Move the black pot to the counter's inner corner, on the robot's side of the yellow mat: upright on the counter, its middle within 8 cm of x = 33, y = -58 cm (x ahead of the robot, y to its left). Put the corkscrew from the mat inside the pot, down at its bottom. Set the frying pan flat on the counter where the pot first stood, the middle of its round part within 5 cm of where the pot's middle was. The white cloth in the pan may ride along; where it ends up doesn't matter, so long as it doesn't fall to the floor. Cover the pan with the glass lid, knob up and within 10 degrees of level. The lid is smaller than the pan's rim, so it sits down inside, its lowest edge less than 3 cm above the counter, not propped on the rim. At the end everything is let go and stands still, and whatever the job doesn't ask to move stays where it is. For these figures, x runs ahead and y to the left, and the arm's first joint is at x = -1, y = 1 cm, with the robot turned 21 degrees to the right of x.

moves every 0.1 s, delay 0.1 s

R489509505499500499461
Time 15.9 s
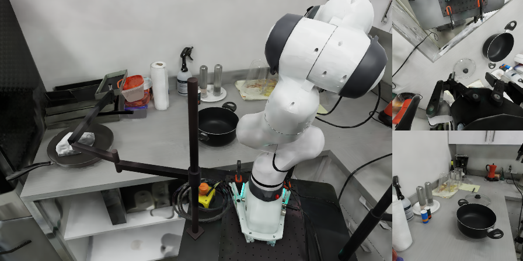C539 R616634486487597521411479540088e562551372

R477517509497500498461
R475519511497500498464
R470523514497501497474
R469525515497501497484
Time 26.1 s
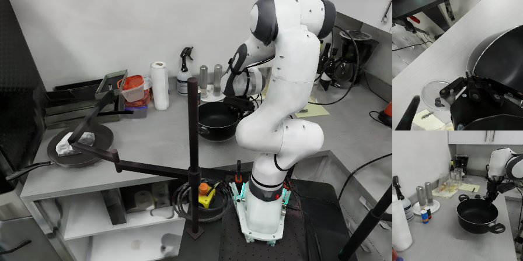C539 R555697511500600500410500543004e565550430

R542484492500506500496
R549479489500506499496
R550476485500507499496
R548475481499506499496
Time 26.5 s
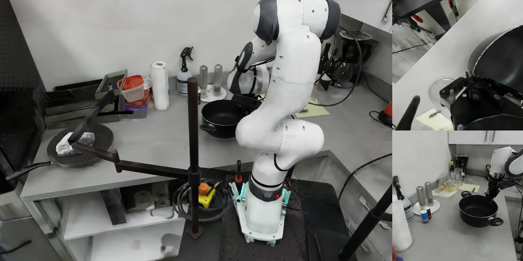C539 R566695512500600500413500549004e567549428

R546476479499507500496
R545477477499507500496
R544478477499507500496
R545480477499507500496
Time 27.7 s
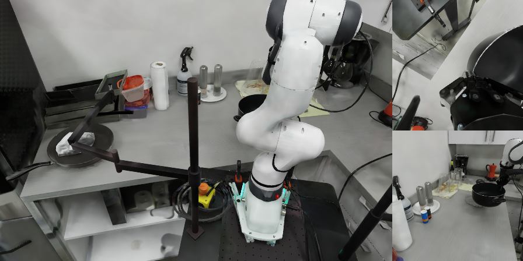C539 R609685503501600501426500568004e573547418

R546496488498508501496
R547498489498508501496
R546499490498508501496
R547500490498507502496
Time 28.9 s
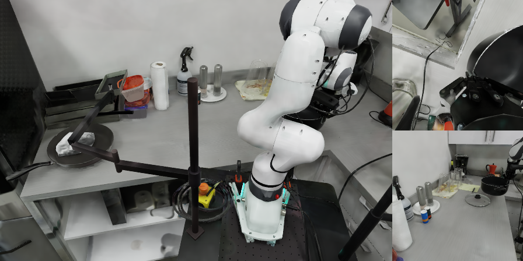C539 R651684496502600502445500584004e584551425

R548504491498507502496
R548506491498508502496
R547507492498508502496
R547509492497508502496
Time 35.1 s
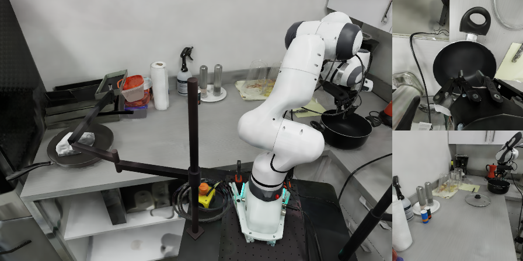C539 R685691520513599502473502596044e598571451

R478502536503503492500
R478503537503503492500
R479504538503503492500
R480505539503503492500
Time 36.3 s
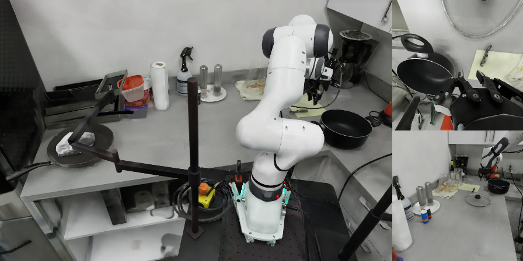C539 R661694555527596506475501597044e584578465

R484519542
R485518538
R488517533
R494513524
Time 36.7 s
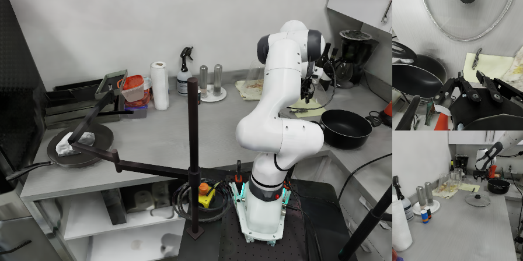C539 R656698565529595506475501597044e582585470

R495511520
R495510518
R494509518
R493509517
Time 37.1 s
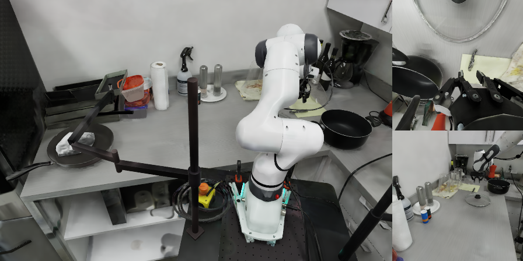C539 R654700570530595506476502597044e581589472

R493509516
R493509515
R493509514
R493509514
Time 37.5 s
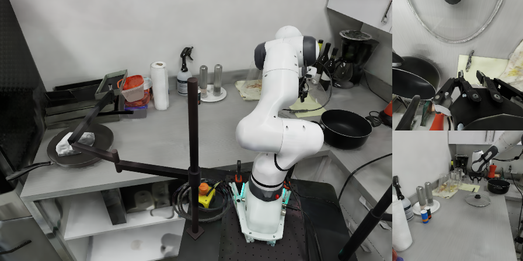C539 R653701573530595506476502597044e581592474

R494508511
R496507509
R497506507
R497505506
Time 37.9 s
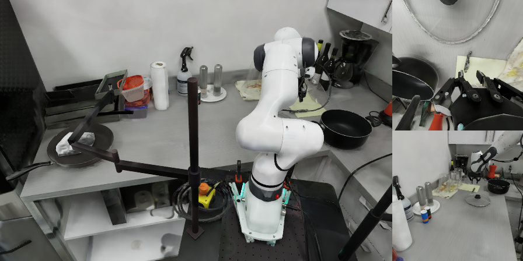C539 R652702574530595506476502597044e581593474

R497505505
R497505505
R497505504
R498504504
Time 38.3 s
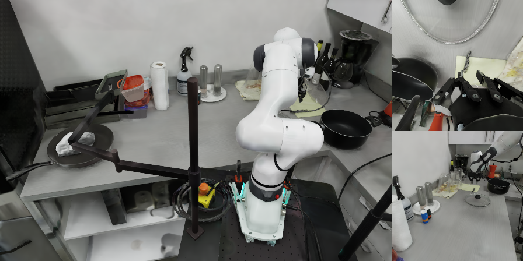C539 R652702575531595506476502597044e581594475

R499502503
hold
hold
hold
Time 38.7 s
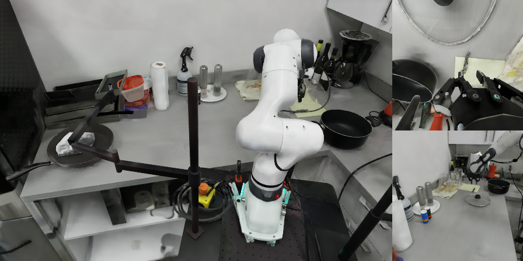C539 R651703576530595506477501597044e581595475

hold
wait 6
R502509500500500500500
R505518502500501499500
R509531503500503498500
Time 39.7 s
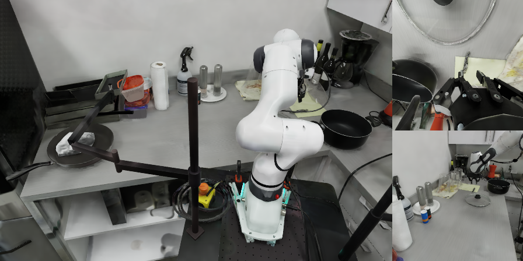C539 R652703576530595506478501597044e581596475

R513540506501504497500
R516544509502504496500
R518544511502503496500
R517537512503502496500
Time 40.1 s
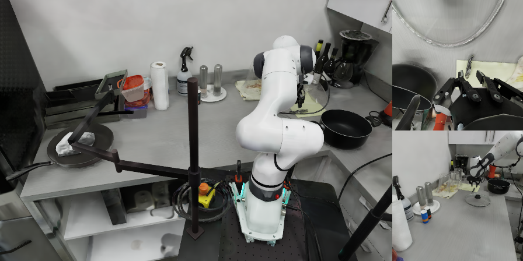C539 R654714575530595503480503598044e583603477

R516531512503501496500
R513520512503501497500
R510513511503500497500
R507506511503500498500
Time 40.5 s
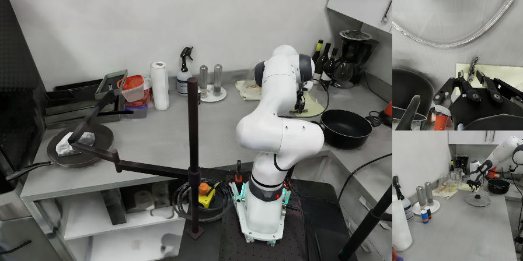C539 R657723576532595503481504598044e585611479

R505503509503500498500
R504501508503501498500
R503501506503501499500
R503501506503501499500
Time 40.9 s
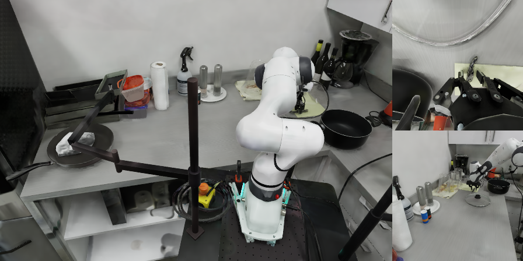C539 R658724577532595503481503598044e585614479

R503501505
R503502504502500498460
R502502503501500499460
R501501502501500499460
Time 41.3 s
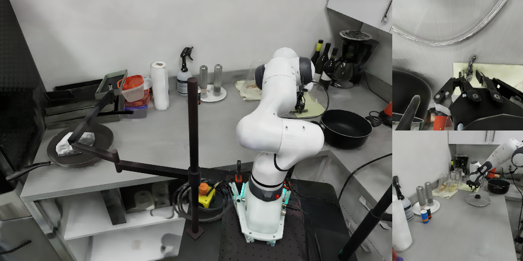C539 R658724578533594505482501598035e586614479

R501500501500500499470
R501499500500500499480
R501499499500500499483
R501499499500500499483
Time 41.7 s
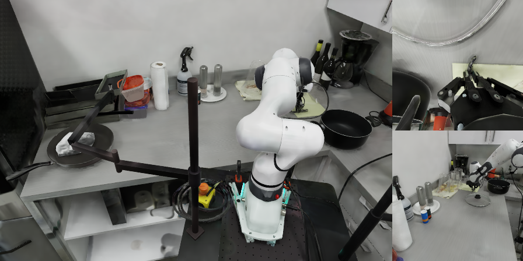C539 R658725578533594506482501598017e586615479

R501499499500500499483
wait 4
R499496499
R499492499
R499480498
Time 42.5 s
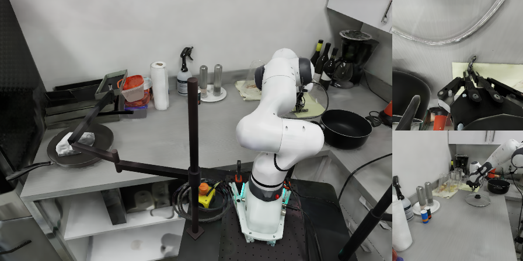C539 R659724578534594506482500598017e585615480

R499468498
R498456497
R496449495
R494461490497500503490
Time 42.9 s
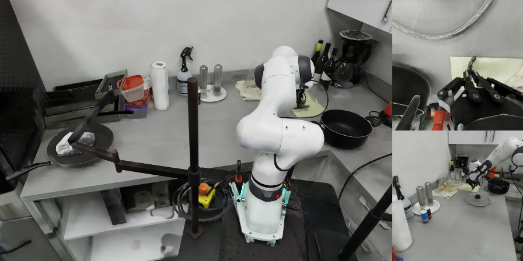C539 R660717581536593508482498598017e585612479

R493475487496500503490
R493488486496499503490
R493496486496499502490
R494498487496498502490
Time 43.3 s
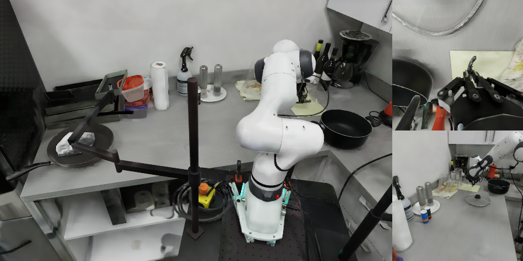C539 R660710581535593508483498599017e584607478

R494497489496498502490
R495495491497498502490
R496494494
R497495497
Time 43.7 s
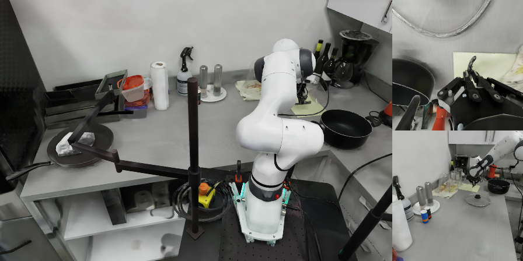C539 R659710579535594506482500598017e584606478

R497498499
R498501500
R500503501
R501503501
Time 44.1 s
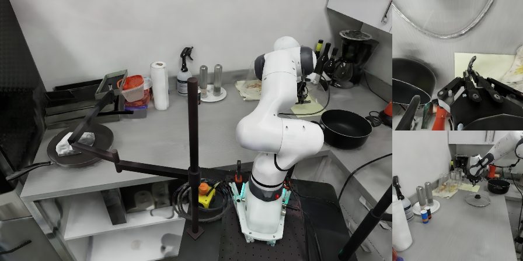C539 R658709578533594505481501598017e583603477

R502502502
R503501502
R503501503
R503501503
R502501503
R502501503
R501500504
R501500504
R505494497
R510488490
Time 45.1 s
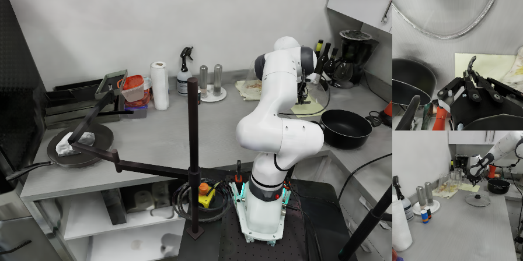C539 R658709577533594505482501598017e584603477

R515479480
R518471472
R521461459
R522454449
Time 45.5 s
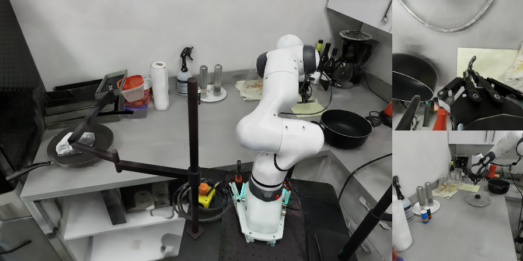C539 R663705575534594506481501598017e585600476

R520458445499498501490
R517465444499496502490
R513474446499495502490
R512483447499493502490
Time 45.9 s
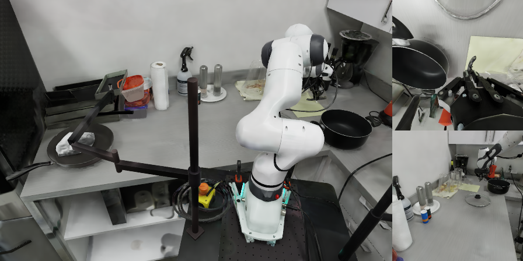C539 R673693563534594506479501598017e587588470

R513489447500492503490
R513493448500491503490
R514496448500489504490
R513496449500489504490
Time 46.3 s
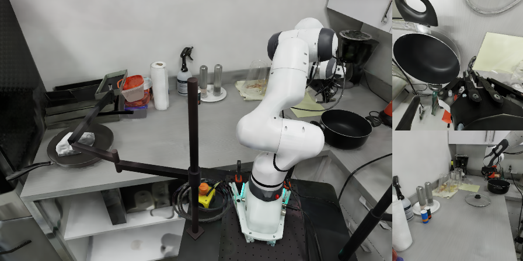C539 R680690550533594507472503596017e590581464

R512496451500489504490
R512499452501489504490
R512502452501488504490
R511504454501489504490
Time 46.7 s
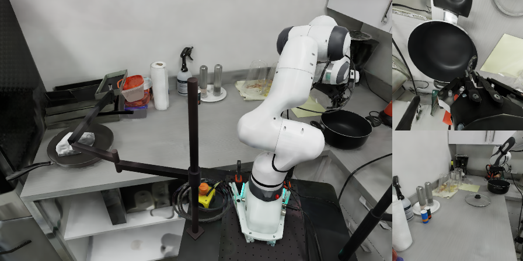C539 R688690537530595509460504592017e596576457

R510514457502490504490
R508522462502492504490
R505528466502493503490
R502536474502495502490
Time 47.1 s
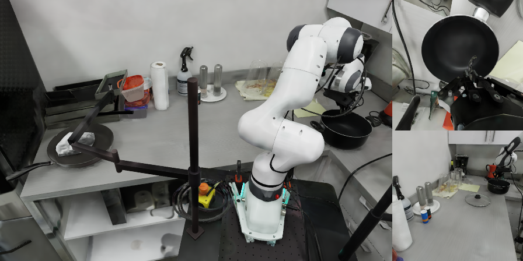C539 R694694525526596512450503587017e602575452

R501543481502497502490
R500547487
R499537492
R500533494
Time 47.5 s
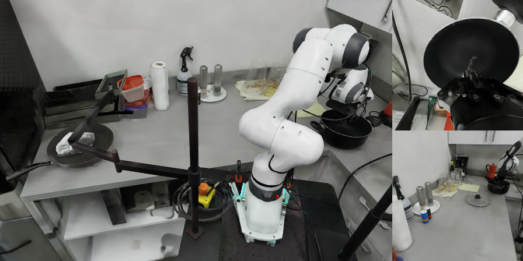C539 R695705520524596513446502584017e606578451

R501527496
R502524497
R503521498
R504519498
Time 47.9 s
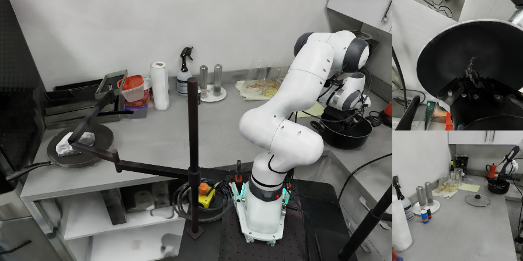C539 R694712519523596513446502584017e609581453

R504517498
R504516498
R504515498
R504513498
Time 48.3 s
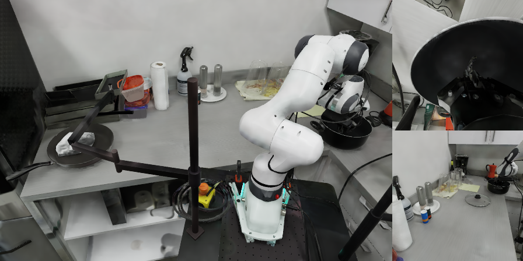C539 R694716518523596513446501584017e610584454

R504512499
R504511499
R503510498
R503509498
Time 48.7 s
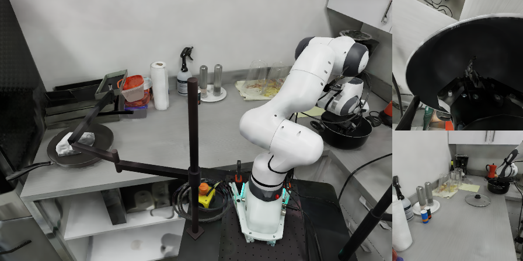C539 R695719518523596513446501584017e611585454

R503507498501502500520
R503505498501502500520
R503504498501502500520
R502505498501502500511
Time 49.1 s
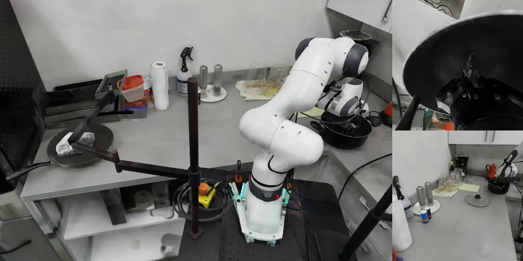C539 R695719519523596513446501584030e611586455

R502505497
R502505497
R502504498
R502502498
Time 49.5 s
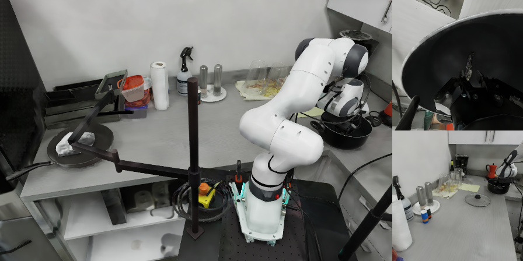C539 R695720518523596514447500585037e611587455

hold
hold
hold
hold
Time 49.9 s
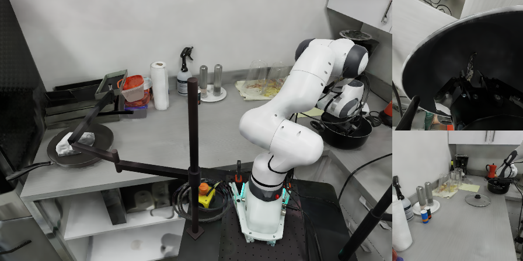C539 R696721518523596514448500585037e611587455

hold
hold
hold
hold
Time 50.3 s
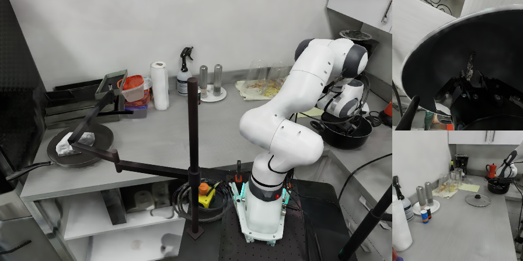C539 R695721518524596514447501585037e611587455

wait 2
R498490499
R497480499
R495466500
R493453499
R487439496
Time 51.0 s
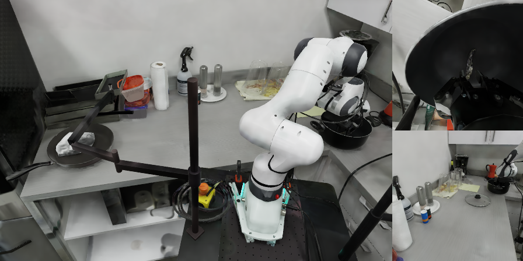C539 R697717519525596515447501585037e610585455

R482428493
R467428490499499503500
R453432488499498504500
R442453485498496504500
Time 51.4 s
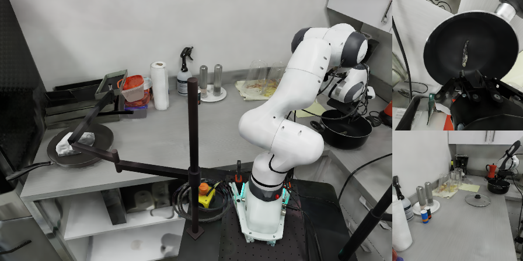C539 R695698522525595516446500584037e604575451

R436471483497495504500
R437485482497495503500
R438494482497496503500
R440497484498496502500
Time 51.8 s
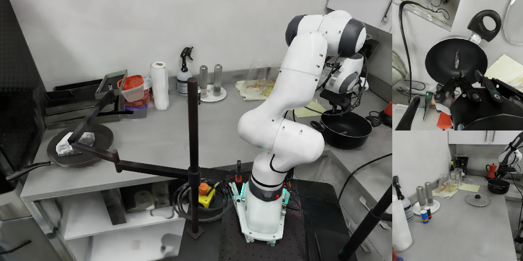C539 R680690521522596517442499581037e596565445

R443497485499496501500
R443497486500495501500
R443496487500495501500
R444496488500495501500
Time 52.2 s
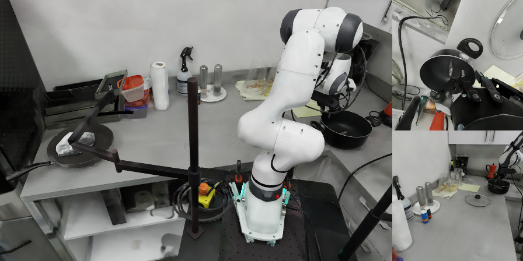C539 R665691520519597517438498578037e590561442

R443495489500495501500
R442495489500495501500
R443495490501495501500
R443495490501495501500
